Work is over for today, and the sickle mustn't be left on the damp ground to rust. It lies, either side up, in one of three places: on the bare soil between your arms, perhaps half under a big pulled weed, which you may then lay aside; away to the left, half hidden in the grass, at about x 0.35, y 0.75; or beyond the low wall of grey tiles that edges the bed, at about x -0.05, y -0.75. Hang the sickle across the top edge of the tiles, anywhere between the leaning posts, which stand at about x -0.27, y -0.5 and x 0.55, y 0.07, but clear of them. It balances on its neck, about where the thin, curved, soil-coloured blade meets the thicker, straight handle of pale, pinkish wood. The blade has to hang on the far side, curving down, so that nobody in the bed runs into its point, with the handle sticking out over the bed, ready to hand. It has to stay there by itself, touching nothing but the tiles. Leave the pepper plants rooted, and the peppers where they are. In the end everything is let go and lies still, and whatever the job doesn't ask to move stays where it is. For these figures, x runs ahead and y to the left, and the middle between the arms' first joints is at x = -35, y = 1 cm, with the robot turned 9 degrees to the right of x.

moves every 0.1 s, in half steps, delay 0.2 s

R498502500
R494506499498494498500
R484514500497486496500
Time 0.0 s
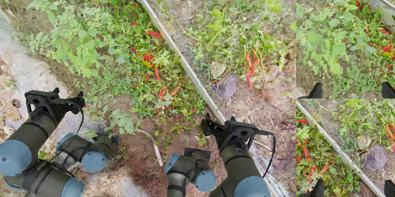C596 R562666221507589544599499487088 L422662244507587549599500487088

R476524499495476495500
R467534499495470493500
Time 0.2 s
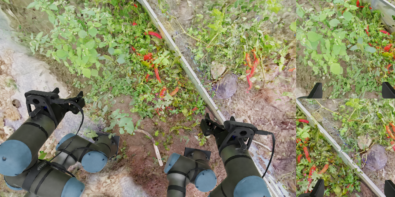C596 R562666221507589544599498489088 L422662244507587549599500487088

R459540496493462491500
R450548493492456489500
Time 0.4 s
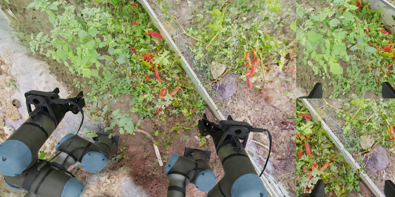C596 R559669221505590543600496497088 L422662244507587549599500487088

R444554490490448487500
R439560486490444485500
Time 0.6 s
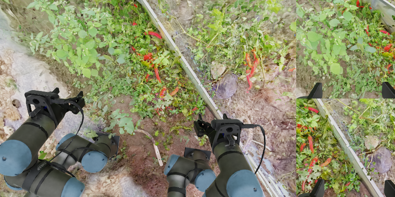C596 R556672221502591542599493509088 L422662244507587549599500487088

R433564483490438485500
R428570476492432485500
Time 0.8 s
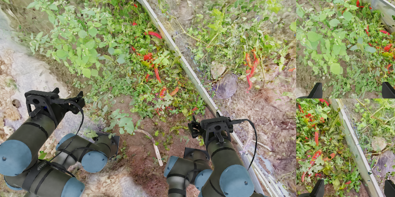C596 R550677219499592539596490525088 L422662244507587549599500487088

R425574470492428485500
R422578463490424485500
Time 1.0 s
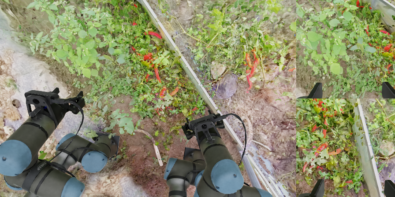C596 R544683218496593536589487544088 L422662244507587549599500487088

R421580455490420483500
R422584447490416485500
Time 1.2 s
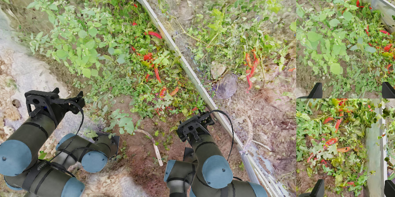C596 R538690215493594532576484563088 L422662244507587549599500487088

R422584438492414485500
R426586432492412487500
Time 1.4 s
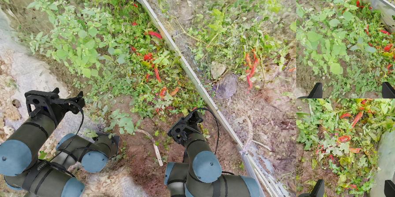C596 R530697211490596527557483581088 L422662244507587549599500487088

R427586426492410487500
R434586419492410487500
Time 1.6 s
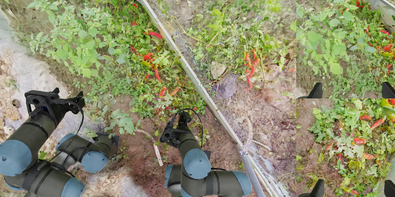C596 R524704205488597521533484593088 L422662244507587549599500487088

R439584414492410489500
R446582409492410489500
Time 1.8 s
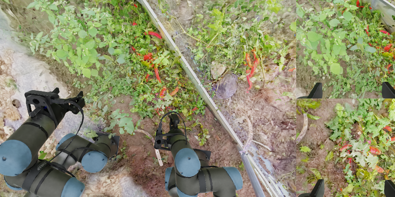C596 R517712198487598515504485599088 L422662244507587549599500487088

R452580406493410491500
R460578403493412491500
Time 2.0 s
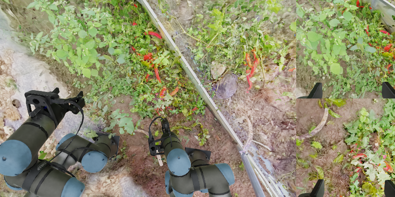C596 R512720190487599509476488596088 L422662244507587549599500487088

R468574402493412493500
R476570400491414495500
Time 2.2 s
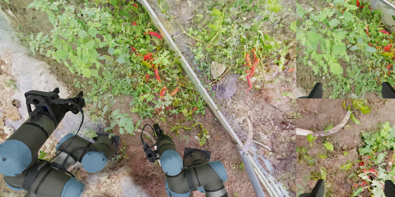C596 R507727182488599503450491586088 L422662244507587549599500487088

R482566402491418495500
R490564404492422497500
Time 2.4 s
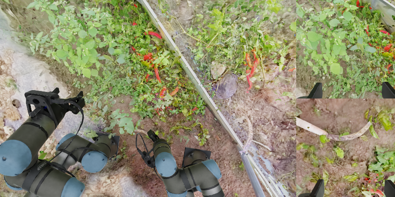C596 R505733173490599498428495569088 L422662244507587549599500487088

R497558409493426497500
R502554415492430497500
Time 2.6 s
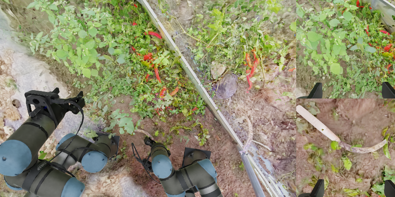C596 R503739164493599493413497549088 L422662244507587549599500487088

R505548422493436497500
R508544428492442497500
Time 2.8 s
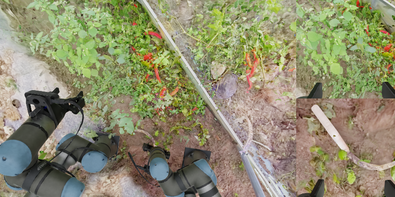C596 R503744156496599489404499528088 L422662244507587549599500487088

R511538436494448499500
R512532444494454499500
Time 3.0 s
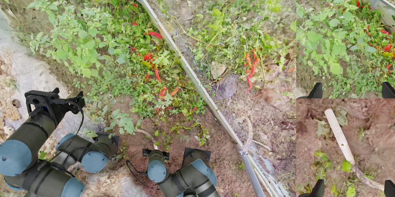C596 R503749149499599486400500508088 L422662244507587549599500487088

R514528454494462501500
R511522464496470501500
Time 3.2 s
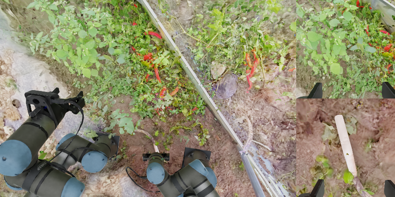C596 R504752143502599484400501492088 L422662244507587549599500487088

R508516475496478501500
R504508483498486500500
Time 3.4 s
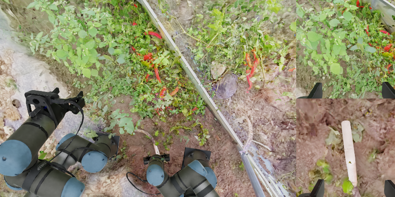C596 R506754139504598483402500481088 L422662244507587549599500487088

R503504493498494498500
R501502496
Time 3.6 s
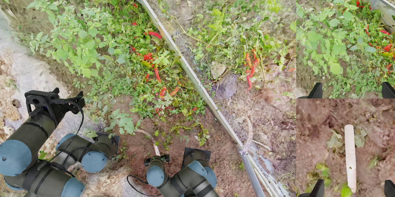C596 R506756137505598482403500475088 L422662244507587549599500487088

hold
hold
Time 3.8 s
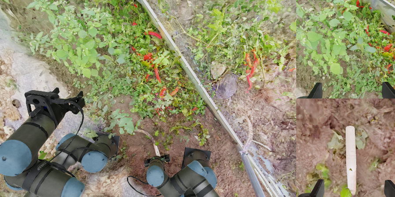C596 R506756137505598481404500473088 L422662244507587549599500487088

hold
R500512498502498502469
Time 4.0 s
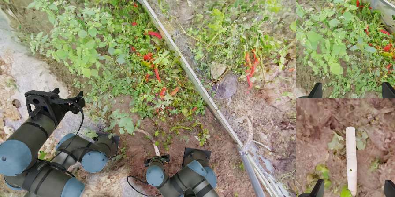C596 R507756136506598481404500473088 L422662244507587549599500487088

R499524496502498502469
R501534494502498502471
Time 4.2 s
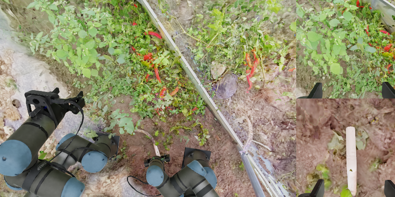C596 R506756136505598481404500473087 L422662244507587549599500487088

R501534494502500500489
R503534492
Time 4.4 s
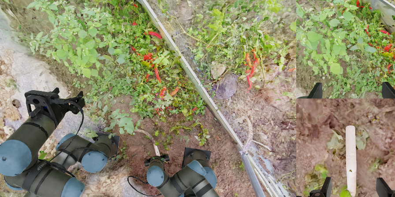C596 R506758136505598482404500472063 L422662244507587549599500487088

R503524493
R503524493502498500500
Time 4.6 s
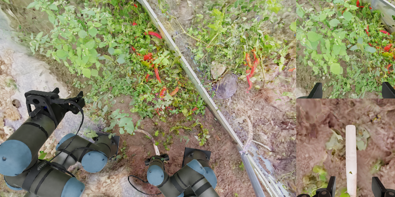C596 R506761136505598483404500472057 L422662244507587549599500487088

R501526496
R501534494
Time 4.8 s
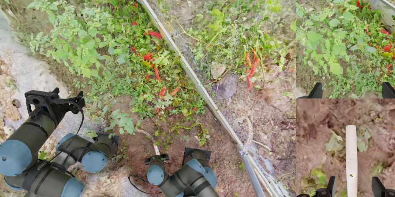C596 R507764135505599483404500472057 L422662244507587549599500487088

R501534494502498502500
R503534492
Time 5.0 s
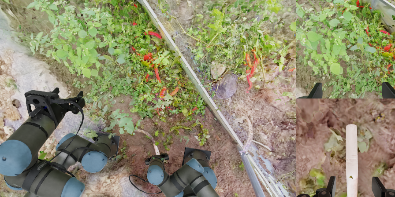C596 R507766135505599484404500471057 L422662244507587549599500487088

R503524493
R503524495
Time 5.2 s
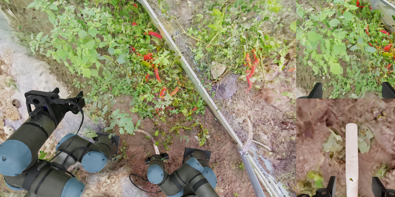C596 R507769134504599485404500471057 L422662244507587549599500487088

R501526496
R503536493
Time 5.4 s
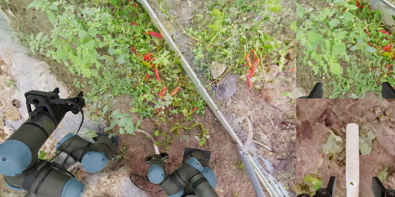C596 R507771134504599485404500471057 L422662244507587549599500487088

R503534493
R503524493
